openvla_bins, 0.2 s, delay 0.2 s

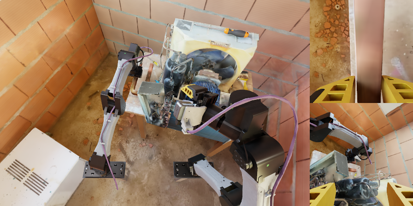R 82 -12 500, -68 -44 59, 21 -88 -42, 52. L -118 -176 1049, 7 21 97, 98 19 -11, 23. Camera 916, 1 -47 -88

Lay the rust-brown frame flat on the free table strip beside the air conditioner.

128 128 128 128 128 128 144 127 136 130 123 128 130 0
